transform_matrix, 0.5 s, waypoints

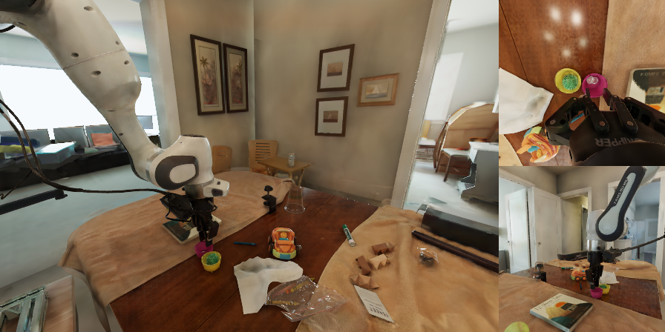R 484 57 55, 2 0 -100, -4 100 0, 35. Camera 232 -455 476, 63 72 -29, 75 -66 -1
matrix: -0.999 -0.040 0.017 0.484 -0.040 0.999 0.004 0.057 -0.017 0.003 -1.000 0.055; gripper: 0.035

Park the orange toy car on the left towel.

matrix: -0.999 -0.039 -0.005 0.474 -0.039 0.999 0.000 0.056 0.005 0.001 -1.000 0.077; gripper: 0.088
